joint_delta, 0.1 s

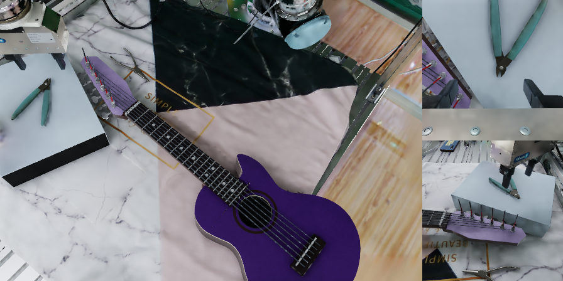R joints -32 -68 74 -94 -88 -71, 599 -229 132, -2 6 -100, 63 -77 -6, 77. Camera 795 335 758, -40 -24 -88, -61 79 6

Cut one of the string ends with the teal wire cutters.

R543545466467477638501
